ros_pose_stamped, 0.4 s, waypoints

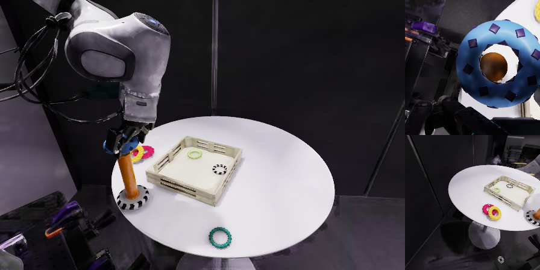R 374 15 214, -13 38 -92, 95 30 -1, 87. Camera 185 -486 528, 61 63 -48, 72 -69 -1
pose: {position: {x: 0.3738, y: 0.0148, z: 0.2141}, orientation: {x: -0.580, y: -0.789, z: -0.115, w: 0.167}}
gripper: {position: 0.0868}

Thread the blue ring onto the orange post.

pose: {position: {x: 0.3786, y: 0.0138, z: 0.0895}, orientation: {x: -0.580, y: -0.789, z: -0.118, w: 0.165}}
gripper: {position: 0.0760}
